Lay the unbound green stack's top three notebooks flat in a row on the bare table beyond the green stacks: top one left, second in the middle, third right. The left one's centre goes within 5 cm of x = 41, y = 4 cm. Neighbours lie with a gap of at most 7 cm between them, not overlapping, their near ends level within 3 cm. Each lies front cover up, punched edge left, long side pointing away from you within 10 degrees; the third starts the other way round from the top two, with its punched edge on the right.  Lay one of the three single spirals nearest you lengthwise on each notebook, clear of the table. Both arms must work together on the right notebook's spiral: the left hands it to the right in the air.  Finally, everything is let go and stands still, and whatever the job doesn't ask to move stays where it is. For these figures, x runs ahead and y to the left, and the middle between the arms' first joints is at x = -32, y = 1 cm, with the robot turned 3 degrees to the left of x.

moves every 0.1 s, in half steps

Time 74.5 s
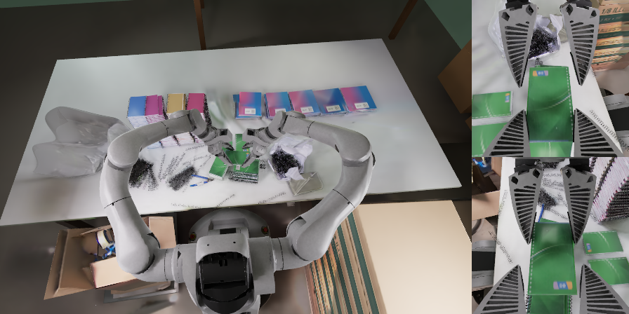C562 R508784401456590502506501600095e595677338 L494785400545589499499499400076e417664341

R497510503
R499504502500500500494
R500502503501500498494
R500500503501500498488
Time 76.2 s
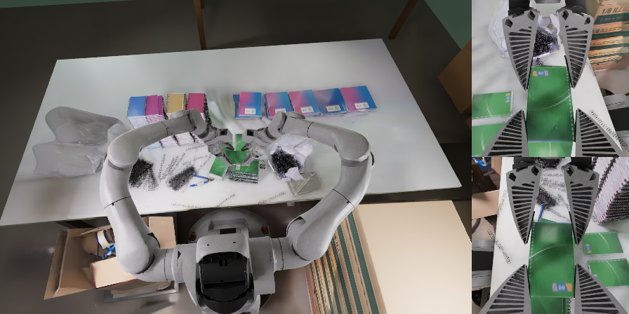C562 R508784401456590502505500600075e594678339 L494785400545589499499499400087e417664341

L500500500500500500514
hold
hold
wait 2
L483476501
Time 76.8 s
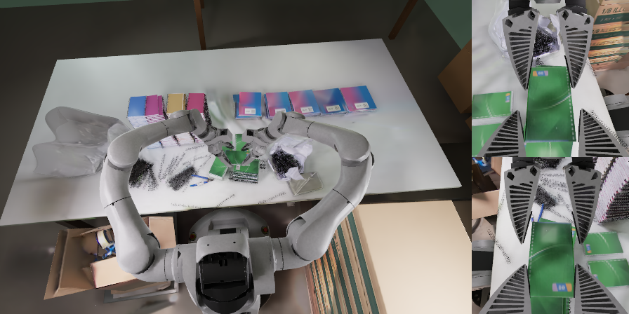C562 R508784401456590502505500600075e595678339 L494784400545589499499499400094e416664340

L467452501
R513504516500516500500 L467470480501488498494
R523506532500532500500 L475502455503474500494
R526508538498538499500 L478518437499468502488
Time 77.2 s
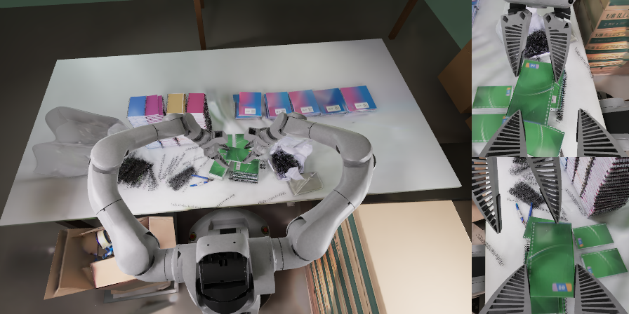C562 R511786406457590509520500598075e596678338 L490781395546589505510500400086e408659335

R526506538498538499500 L476518435499468502488
R526506538499538502500 L476518435499468502488e429506463
R527508536499538502500e512522492 L476520433499468502488e429516463
R526510535499540502500 L476524430497468500488
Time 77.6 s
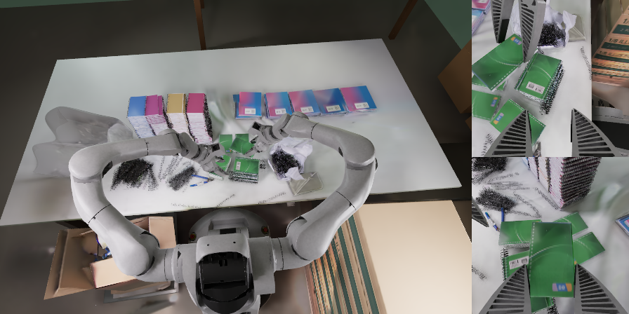C562 R515786414460590520543499591075e597680337 L487784384544589514530501405068e396659329

R528516529497540500500 L477524431497468500488
R528514532497538500500 L479524432498470499488
R526510535499538502500 L478526429497470500488
R527510536500536500500 L481534432497472500488
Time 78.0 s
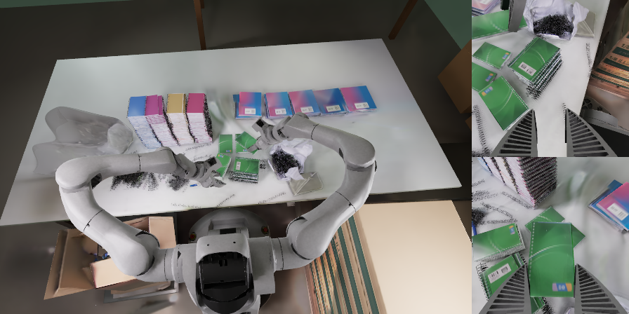C562 R521788422468590531569500573075e598683337 L483790370539589524553500415045e386663322

R525512532498532499500 L485540437500476500489e463546485
R518508523497524500500 L490532450498482499494e471544488
R515508523499524502500e498522506 L493542452497486497500
R518510528500528500500e498526506 L491554458498488499500
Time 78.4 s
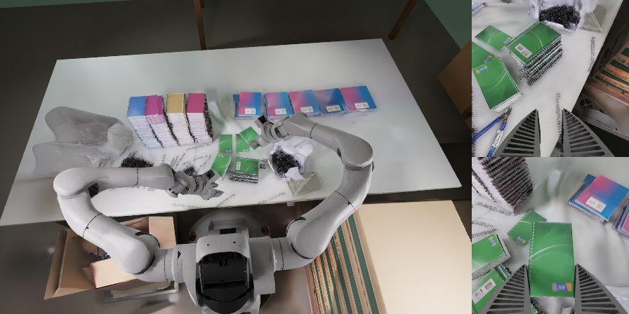C562 R524789428475590536582499558075e597686338 L480798361536589529563500422037e381671320

R519518518497524500500 L491550461498492499500
R517520520499524502500 L493552468
R515518529500528500500 L492562472
R512516526500524500500 L493556474
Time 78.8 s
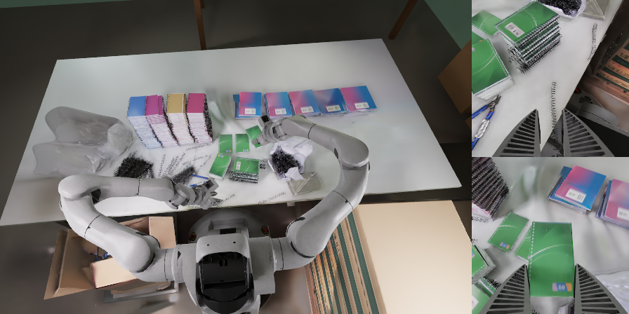C562 R529792432482590539591499542075e595689340 L479808355536589529564499423037e379680321

R508522525502524501500 L492556475
R510532529500530503500 L491564477e493560499
R508532525500526503500 L491558477e494556498
R505546522502522501500 L493536481
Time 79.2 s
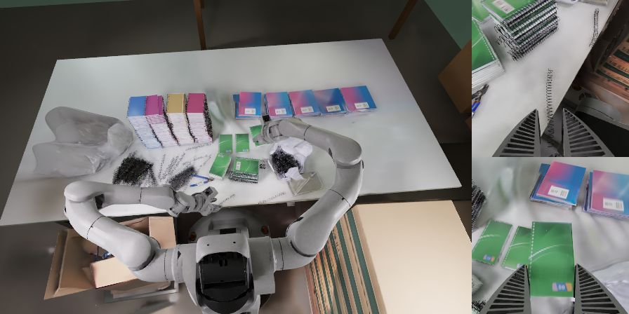C562 R531798437489590543597500525075e592693342 L477819352536589529564499424037e378688321

R503562521500524500500 L496512492
R503566518499524502500
R500566516500520503500e478556510
R500562513502518501500e479556506
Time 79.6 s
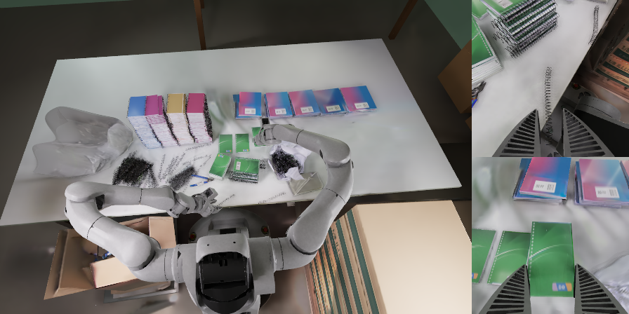C562 R532810441495590544600500510075e588701345 L477819351536589529565499424037e378689321

R506564502498514499500
R502550504499512502500
R496532507499510502500
R496526505
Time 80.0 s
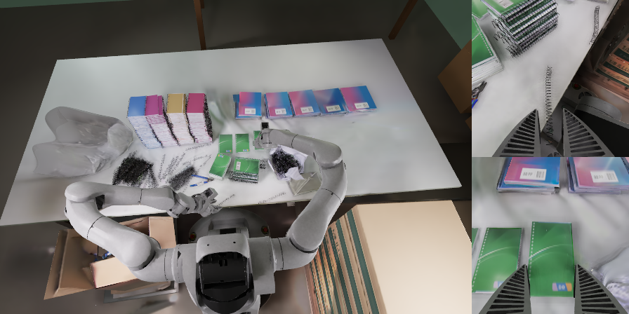C562 R533819442499590543600499503075e585707346 L477820351535589529565499424037e378689321

R495522503
R496520502
R496516502
R497514503
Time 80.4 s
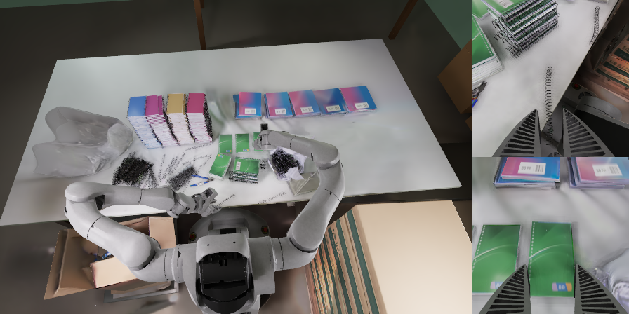C562 R533822442499590543600500502075e583709346 L477820351535589529565499424037e378689321

R497512503
R499512504
R499512504
R499510504
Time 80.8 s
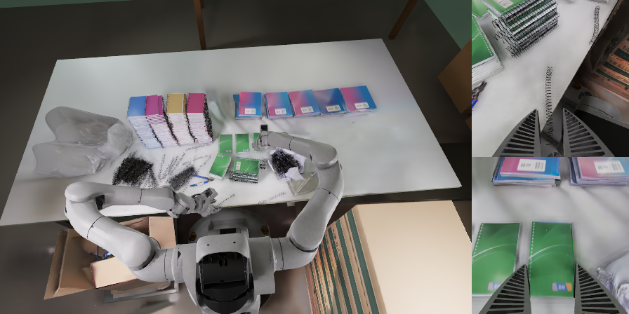C562 R532824442499590543600500502075e583710346 L477820351535589529565499424037e378689321

R497506503
R500504503e504510495
Re504510495
R504504498
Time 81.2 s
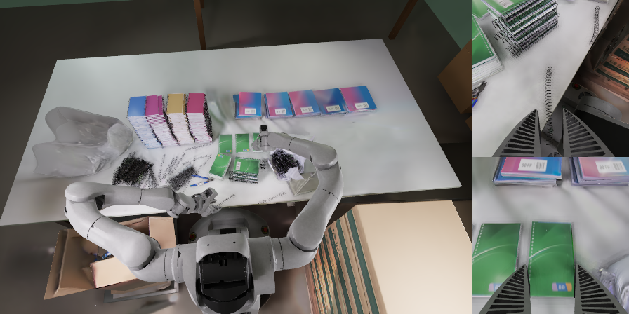C562 R532825442499590543600500502075e583711346 L477820351535589529565499424037e378689321

hold
hold
hold
R500500503502500501515 L499516502
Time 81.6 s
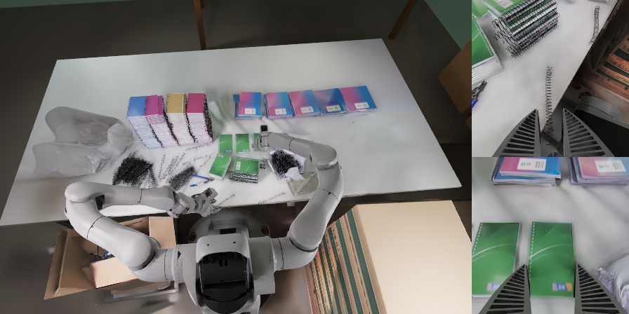C562 R533825442499590543600500502077e583711346 L477820351535589529565499424037e378689321

R499500502502500501515 L496534505500502500500
R497498500500500500510 L497530500
R496498502 L500516497
R498476499 L501506498500502500494
